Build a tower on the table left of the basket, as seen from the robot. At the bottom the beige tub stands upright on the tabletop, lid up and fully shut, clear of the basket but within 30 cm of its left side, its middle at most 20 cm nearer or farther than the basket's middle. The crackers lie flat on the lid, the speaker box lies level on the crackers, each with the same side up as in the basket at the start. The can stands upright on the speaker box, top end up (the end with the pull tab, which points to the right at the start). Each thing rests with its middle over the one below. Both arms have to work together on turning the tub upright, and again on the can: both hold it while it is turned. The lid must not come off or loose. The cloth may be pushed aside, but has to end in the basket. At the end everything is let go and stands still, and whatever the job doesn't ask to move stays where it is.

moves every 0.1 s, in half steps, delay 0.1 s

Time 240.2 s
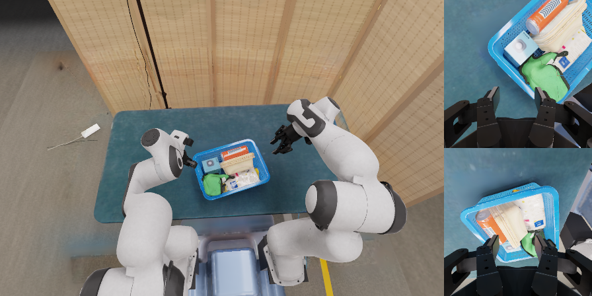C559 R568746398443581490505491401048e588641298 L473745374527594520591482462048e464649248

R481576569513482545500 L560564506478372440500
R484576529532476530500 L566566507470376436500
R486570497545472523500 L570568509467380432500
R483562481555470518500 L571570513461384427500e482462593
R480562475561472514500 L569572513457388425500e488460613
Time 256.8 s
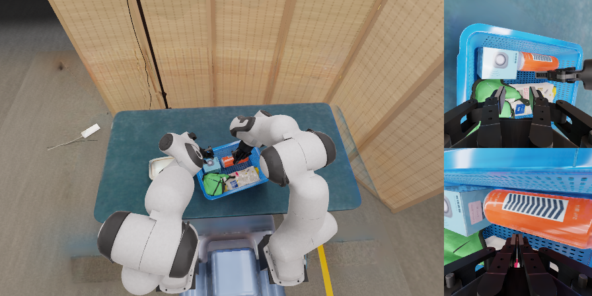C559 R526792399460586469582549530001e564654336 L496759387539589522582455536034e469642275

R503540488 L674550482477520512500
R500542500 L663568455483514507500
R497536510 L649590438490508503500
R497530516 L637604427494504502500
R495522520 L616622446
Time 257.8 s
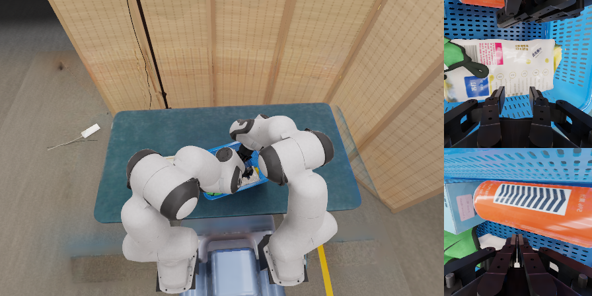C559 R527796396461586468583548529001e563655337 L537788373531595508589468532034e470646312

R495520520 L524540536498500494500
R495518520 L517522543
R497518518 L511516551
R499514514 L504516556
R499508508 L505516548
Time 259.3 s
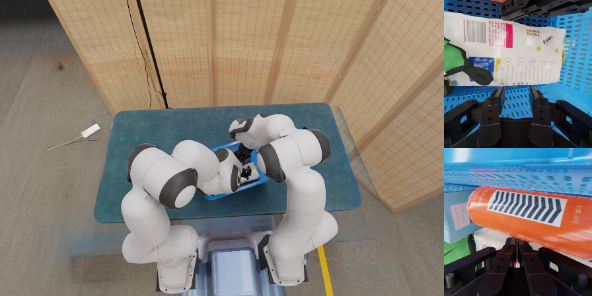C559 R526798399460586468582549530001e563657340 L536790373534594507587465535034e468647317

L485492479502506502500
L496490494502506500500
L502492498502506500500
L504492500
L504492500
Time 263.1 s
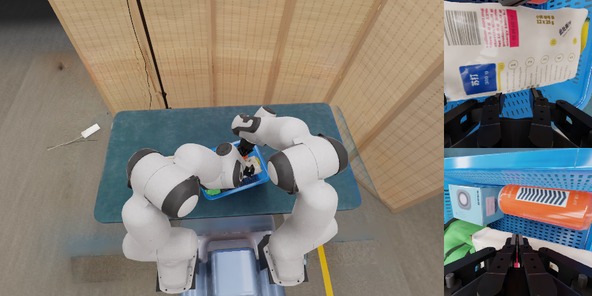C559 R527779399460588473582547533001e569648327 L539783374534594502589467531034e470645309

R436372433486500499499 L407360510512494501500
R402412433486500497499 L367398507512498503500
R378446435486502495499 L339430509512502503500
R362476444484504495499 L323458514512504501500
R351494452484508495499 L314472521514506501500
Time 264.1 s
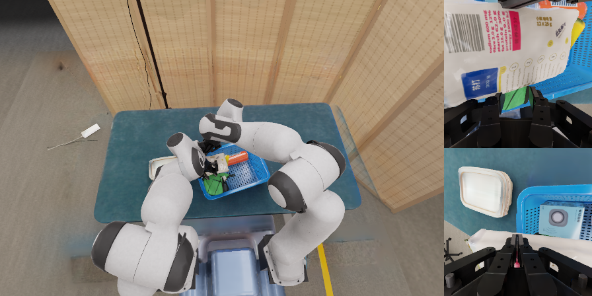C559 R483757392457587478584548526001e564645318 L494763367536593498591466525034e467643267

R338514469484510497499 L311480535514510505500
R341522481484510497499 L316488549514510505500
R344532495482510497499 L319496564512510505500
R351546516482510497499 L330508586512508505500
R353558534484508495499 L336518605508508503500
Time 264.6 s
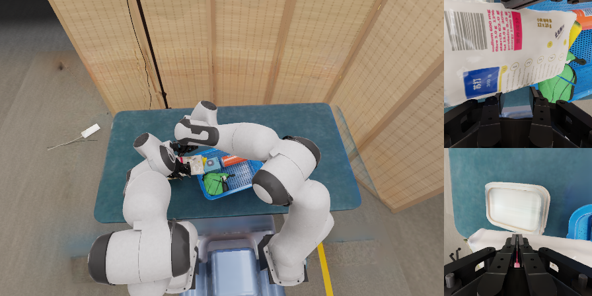C559 R455757393454587481585549518001e553652325 L463764367535593498592465518034e466642270

R367570539486506495499 L352534610506508502500
R377580534488504495499 L366546609506506502500
R403582517488500495499 L393556593506504504500
R422580501490498495499 L417558576506502506500
R447560488490498495499 L441544564506502506500
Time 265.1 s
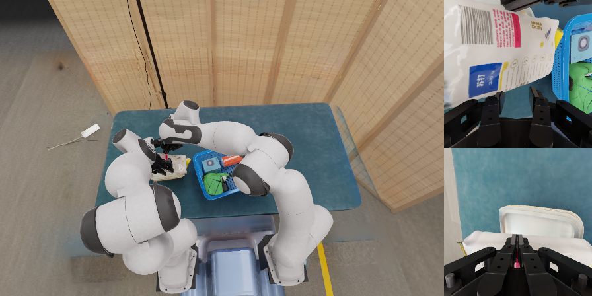C559 R436767401453586481586550513001e541664335 L443770374537593498592463515034e458640287

R461542481490498495499 L456528557506502506500
R471522478490498495499 L464512556507502509500
R478512476490498495499 L468506554507502509500
R480508473490498495499 L470502550507502509500
R482508471490498495499 L473502548507500509500
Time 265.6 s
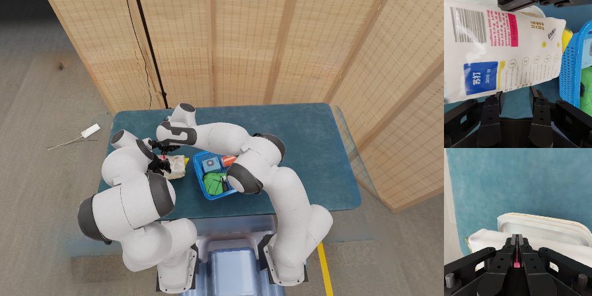C559 R432772403453586481586550513001e537669338 L439774376538592497592463514034e454641294

R482510471490498495499 L473502546507500509500
R482510471490498495499 L473504546507500509500
R482510471490498495499 L473504546507500509500
R482510471490498495499 L473504546507500509500
R482512471490498495499 L473506548507500509500
R480516473490498495499 L473510548507500509500
R480524475490498495499 L472518550507500509500
R478534476490498495499 L472528552507500509500
R478542476490498495499 L470536552507500509500
R476548476490498495499 L472542554507500509500
R474550476490496497499 L468546554508500507500
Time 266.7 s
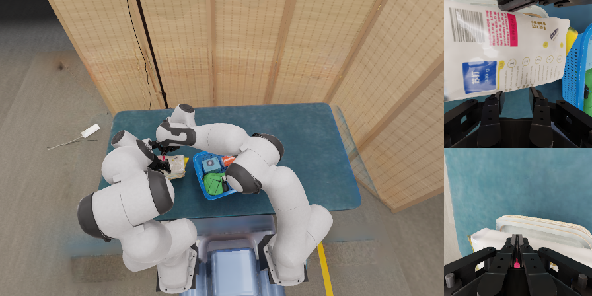C559 R431775403453586481586549513001e536671339 L438777376537593497592464514034e453641296

R470550476490496497499 L468548554508500507500
R469546478492496497499 L466544554508500507500
R470540476492496497499 L466540554508498507500
R475526482492496497499 L473530544508498507500
R479522485492496497499 L478528533508498507500
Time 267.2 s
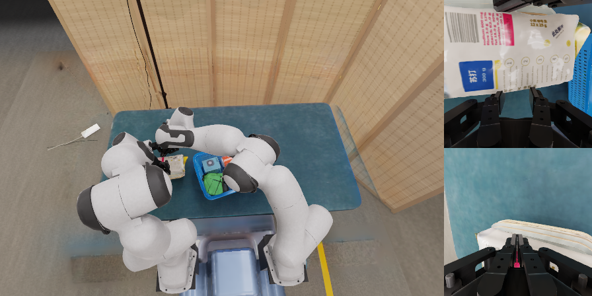C559 R429780404453586481586549512001e534675341 L437781377537593497592464513034e451642300

R484518497492496497499 L485524515506498506500
R489512509490496495499 L492520495506498506500
R497502520490496495499 L495512484506498506500
R502492528490496495499 L496502472506498506500
R521466538492498497499 L490470473504500506500
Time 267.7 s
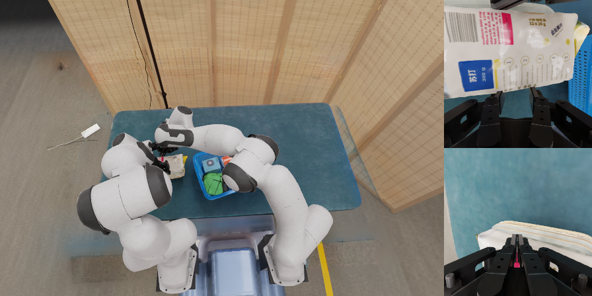C559 R428780405453586480586549513001e533676342 L437781377537593498592464513034e451642300

R541440545494500496499 L482438477506502506500
R579418540494502496499 L496406494511516511540
R614398530494502496499 L512386505515528515540
R652392511488508499499 L563404520521546521540
R679396492484516503499 L610428532526560526539
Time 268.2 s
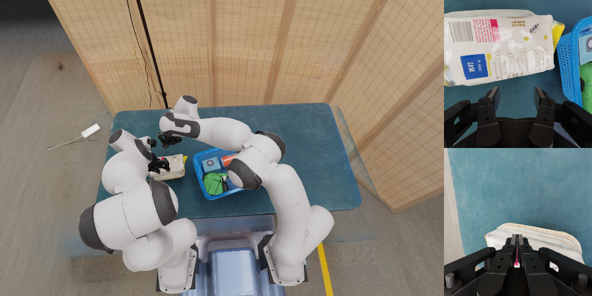C559 R436768412452585480586551511001e540671342 L438768377534594502594466503051e457640288

R696408478473530512499 L652464537526570530530
R701416466464542522499 L672492532526572532522
R705436464456552527540 L672510532526574534513
R707452464450556531540 L668518536526574534505
R707464468445556534540 L659534545524574534500
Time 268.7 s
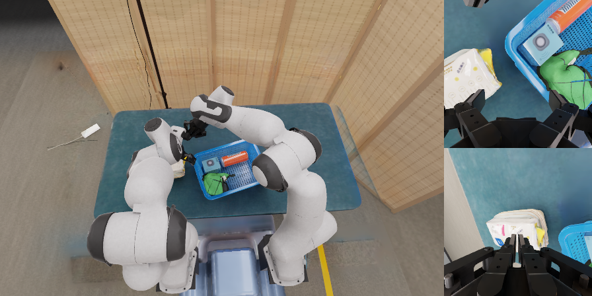C559 R468752414438576479579559481009e559654334 L469759384520598505589484458085e464641278

R702470472441556536540 L654548557522576534500
R698472478439552538540 L648576568518576531500
R692468481437550540540 L645598580514574531500
R687466487433546541540 L621622581510568527500
R683462491429544543533 L599638577507564521500
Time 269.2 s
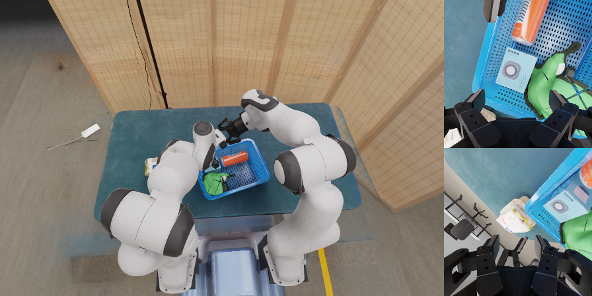C559 R506749411417553482551557435052e574647327 L494767390499599513558512419085e467641288

R681462495427540543524 L564624563501546510500
R680462501425536545516 L541606549500532502500
R680468506423530547507 L526570536500516498500
R680474512421526547500 L520542527502508496500
R657480517429518543500 L521524521502502494500
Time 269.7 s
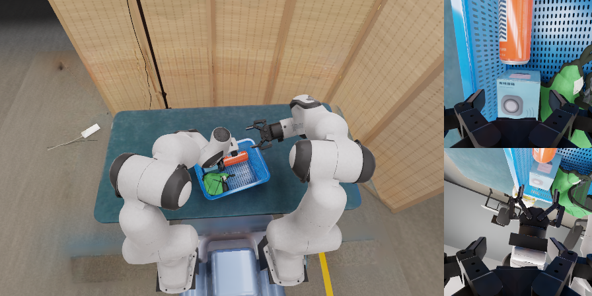C559 R542744409403523488519529406080e586649330 L502783397492599515532517407085e463645313

R635484523439512538500 L521514515504500494500
R587490524458504527500 L519514513504500494500
R549492521473498518500 L519514511
R521490519485496511500 L516516507
R509488517491494507500 L514514505
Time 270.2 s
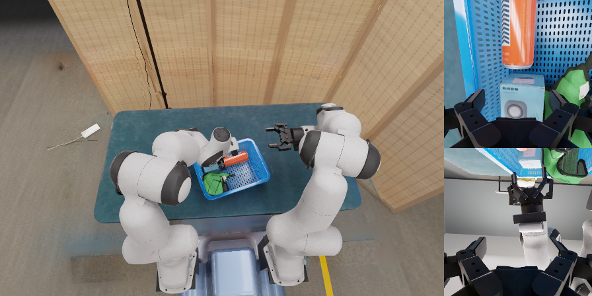C559 R562743409400504494506503400080e594655339 L503784399493598517532518407085e462646315

R509486515493496508500 L508510503
R509488513493496508500 L506504502
R509490513493496508500
R509490513493496508500 L500496500
R509494513496498506500 L498494500
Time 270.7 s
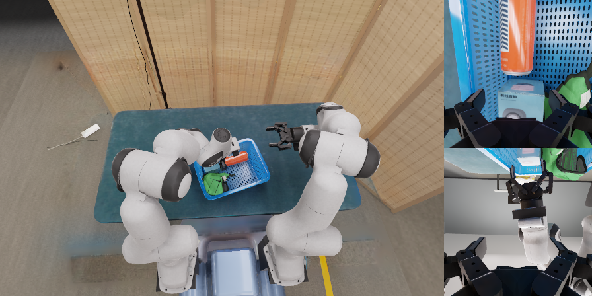C559 R561742410400502492508501400080e595655340 L504786399495599516532517407085e462647318

R509498509 L496496498
R508500505 L496496498
R506500500 L496496498
R504498498 L496496498
L496496498
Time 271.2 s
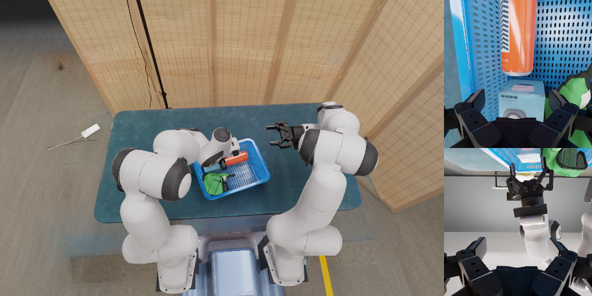C559 R563742411400500492508500400080e595657342 L505786400495598517532517407085e462647318

R500496498 L496496498
R498496498 L496496498
R498496498 L496496498
R498496498 L496498496
R498496498 L496498496
R498496498 L496500496
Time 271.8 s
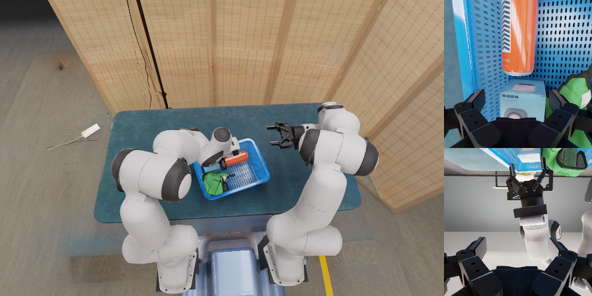C559 R563742411400500492508500400080e596657342 L505786400495598517532518407085e462647318

R498496498 L496502494
R498498498 L496502494
L498502496
hold
hold
hold
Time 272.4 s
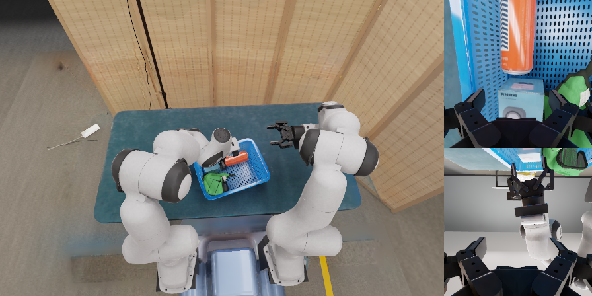C559 R563741412400500492508500400080e596657342 L504786399495598517532518407085e462647317

hold
L500506500
L498512500
L496526498
L496540498
L498552496
L504560496
L500556494
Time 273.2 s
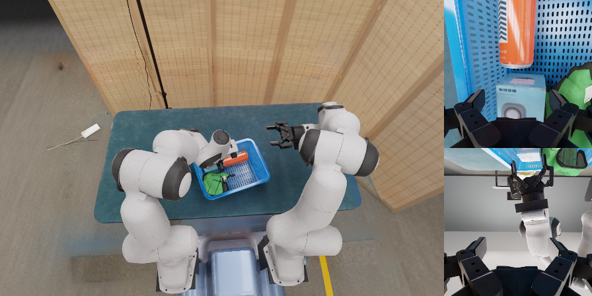C559 R563741411400500492508500400080e595657342 L501789398492598517532519407085e462647319

L497548492
L493534491
L489522491
L494516494
L498514496
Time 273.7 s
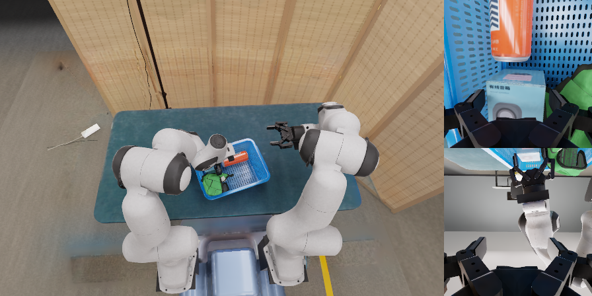C559 R563741411400500492508500400080e595657342 L498794397493598516532518407085e461649322

L502512498500502496465
L502512498500502498465
L504512500500502498469
L504514498500502498478
L504514498498502496486
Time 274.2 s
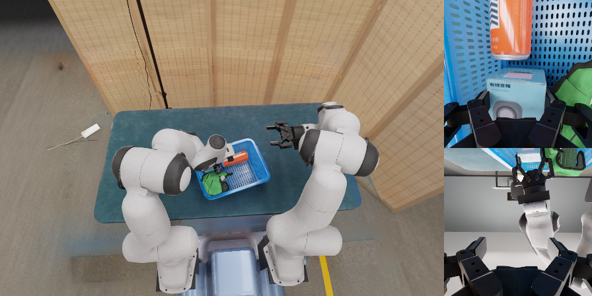C559 R563741411400500492508500400080e595657342 L498794396493598517532518407065e461649322

L504510498498500496485
L504490496498500496485
L504472494
L505432492
L505394490
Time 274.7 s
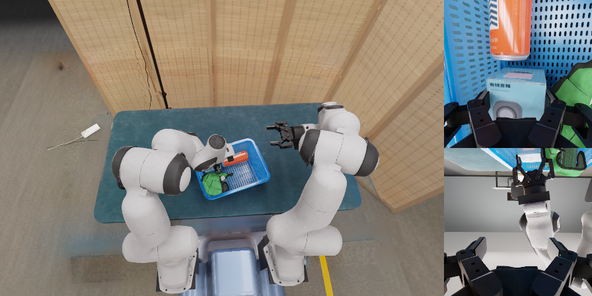C559 R563741411400500492508500400080e595657342 L499794396494599516533517407065e461648320

L485352487
L467326480504506506490
L428328469504512506490
L394340461506516506490
L358380464504518504490
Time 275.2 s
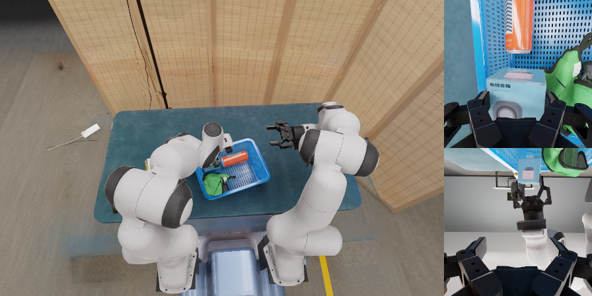C559 R563741411400500492508500400080e595657342 L495771395496599515532515406065e464642299

L336416471504520502490
L325448482502520500490
L324470490500522498490
L330490494498520498490
L338504497498520498490
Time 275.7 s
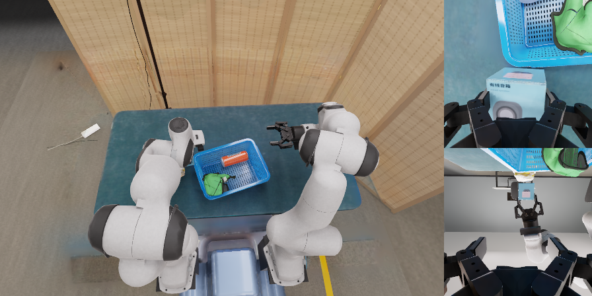C559 R563741411400500492508500400080e595657342 L462758393495598517522518404065e463640279

L372516497500516498490
L404524501500514498490
L449518507502512498490
L481512511502510498490
L497502514502506500490
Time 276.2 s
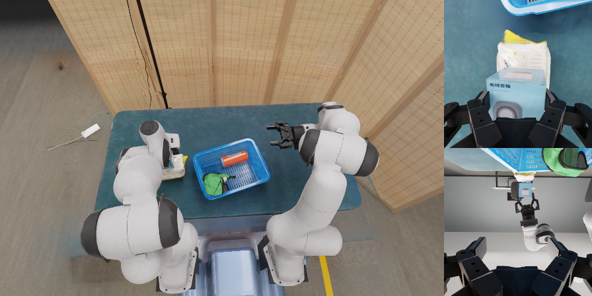C559 R563741411400500492508500400080e595657342 L440762390497599516516516403065e460640281

L503496514
L503494514
L503494514
L503494514
L501496510
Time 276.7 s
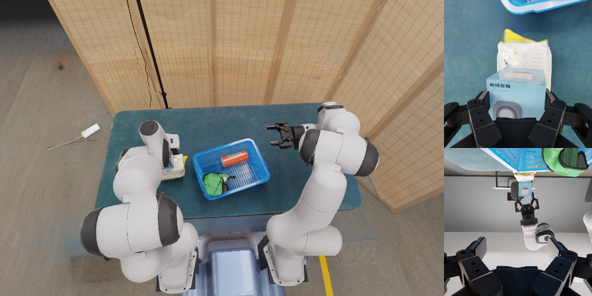C559 R563741411400500492508500400080e595657342 L440762391497599517514517403065e460640282

L499496508
L498498506
L498500504
hold
hold
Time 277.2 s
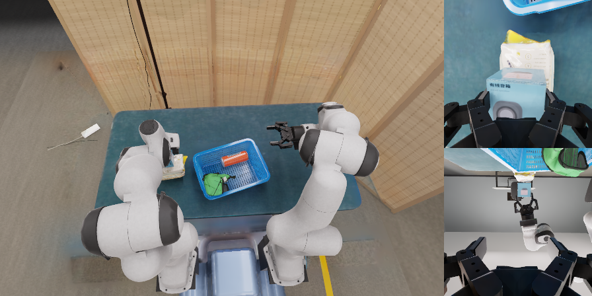C559 R563741411400500492508500400080e595657342 L440761392497598517514518403065e460640283

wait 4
L500502500
L498506500
L494516500
L492526501
L490532501
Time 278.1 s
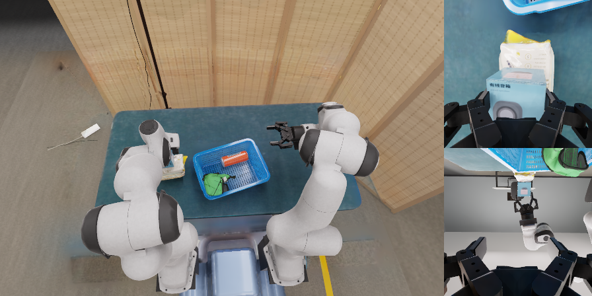C559 R563741411400500492508500400080e595657342 L440762392497599517514517402065e459640284

L492536501
L494530500
L496522500
L498512498502502502520
L498508498502502502520
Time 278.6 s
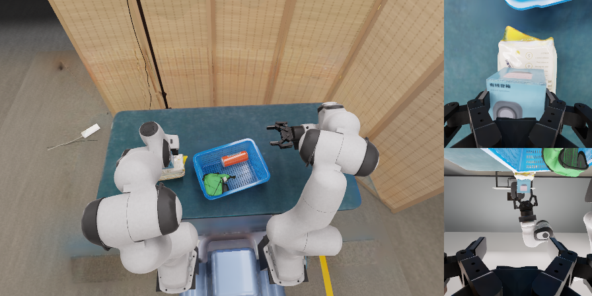C559 R563741411400500492508500400080e595657342 L439767393498599516514517402065e458640288

L498508496502502502519
L498510494500502502511
L498510494
L499508492
L498506494
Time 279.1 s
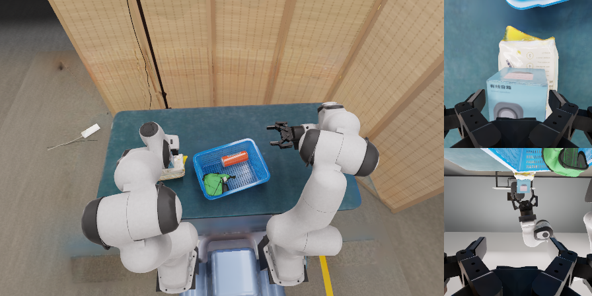C559 R563741411400500492508500400080e595657342 L439767393497598517513517402084e458640288

L498502496
hold
hold
hold
hold
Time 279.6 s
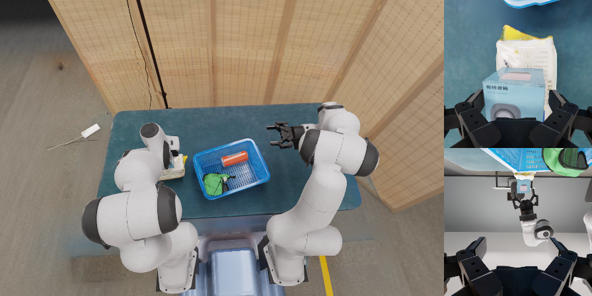C559 R563741411400500492508500400080e595657342 L439768392497599517512517402084e458640288

L500484500
L500472500
L518444501
L538418501
L586414502500494502500
L628420503502490506500
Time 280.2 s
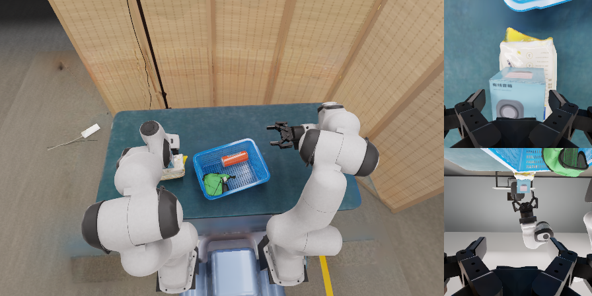C559 R563741411400500492508500400080e595657342 L440763393496598518512518402084e460640285

L668456502503486510480
L687490499503482514480
L691516495503480518484
L689530497503476518493
L688536505505476518500
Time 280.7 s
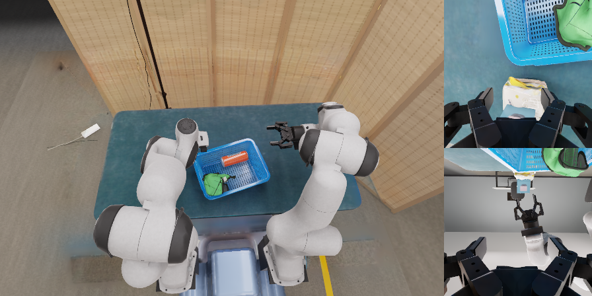C559 R563741411400500492508500400080e595657342 L470758394486597521516523404064e467641280

L686538513507474519500
L683540519507474517500
L685542523507472515500
L673552524512478507500
L663564525514482499500
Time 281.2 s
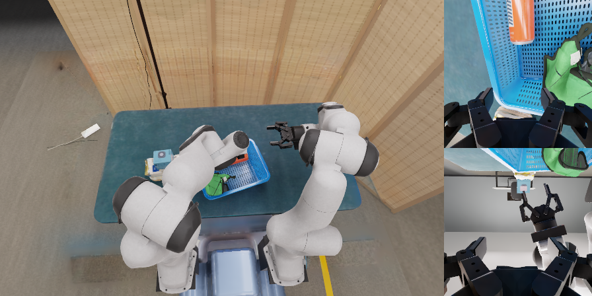C559 R563741411400500492508500400080e595657342 L504765392468591527522535409064e471642293

L631584523521490487500
L605602517525496484500
L566612527529502482500
L542612537533504480500
L521596544529504480500
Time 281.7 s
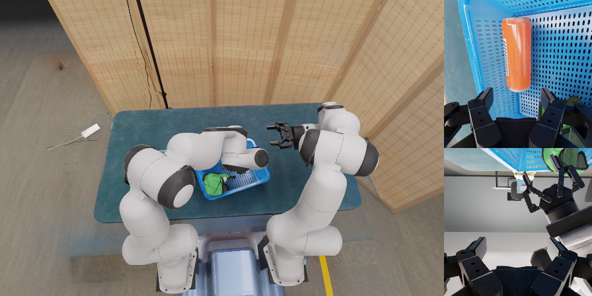C559 R563741411400500492508500400080e595657342 L523779396473585544523551417064e466648318

L507582545525504482500
L506552534515500487500
L510526525509498493500
L515508519504496494500
L519498517504496496500
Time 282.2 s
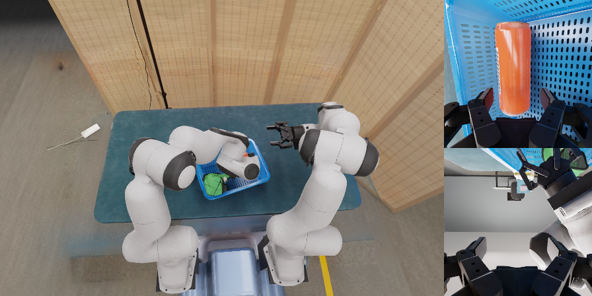C559 R563741411400500492508500400080e595657342 L523791401481582555523558422064e466654330

L515496513504496496500
L511498511
L507502509
L504502506
L502504504
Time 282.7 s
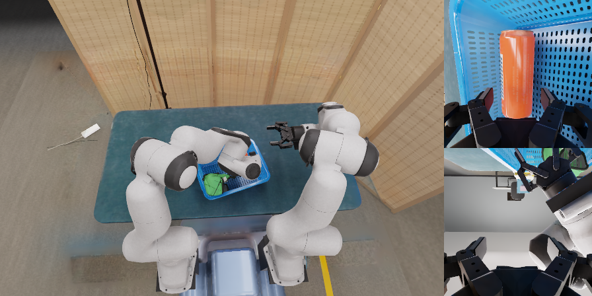C559 R563741411400500492508500400080e595657342 L525790402481581556525559423064e467654330

hold
hold
hold
hold
hold
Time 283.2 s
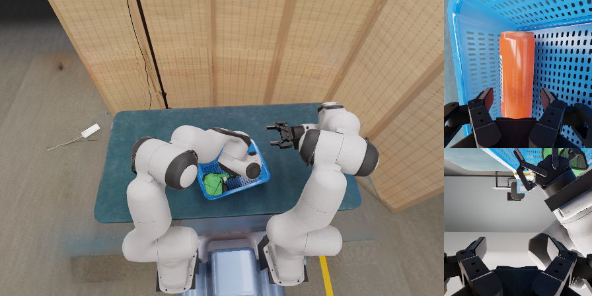C559 R563741411400500492508500400080e595657342 L525791403482581556526559423064e467655331

hold
L498506506
L495514510
L490532521498500500500
L488548529
L490554533494500500500
L492556532
L498548526
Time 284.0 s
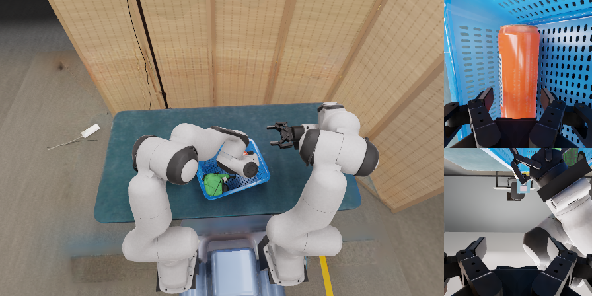C559 R563741411400500492508500400080e595657342 L523796407481581555526558423064e466658336

L500538522
L503528516
L503518514
L503516512500500500476
L501514510500498500476
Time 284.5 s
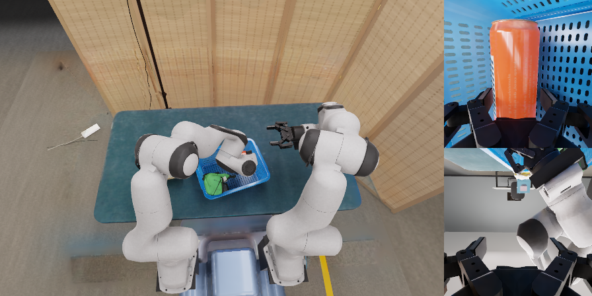C559 R563741411400500492508500400080e595657342 L522802409482582554525557422062e466662341

L501512508500498500480
L500510498496498500486e498506506
L501490492496498500486
L503472486496498500486
R496500500 L506436476494500500490
